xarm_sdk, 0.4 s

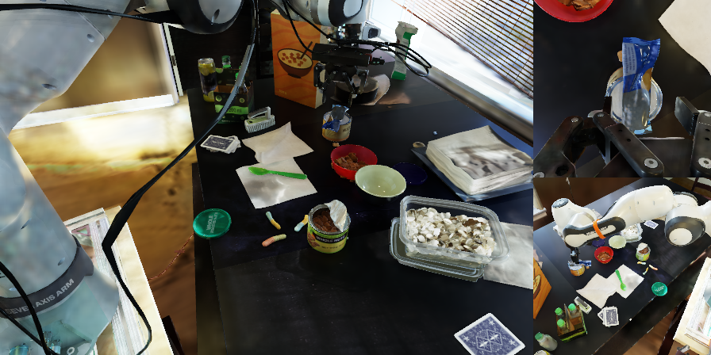R 748 204 126, -1 0 -100, -59 80 1, 70. Camera 148 -411 553, 39 66 -64, 85 -53 -3
arm.set_servo_cartesian([748.4, 204.2, 126.2, 179.7, -0.6, -143.6])
arm.set_gripper_position(668)

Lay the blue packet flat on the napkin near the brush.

arm.set_servo_cartesian([751.7, 203.7, 88.6, 180.1, 0.2, -145.9])
arm.set_gripper_position(675)
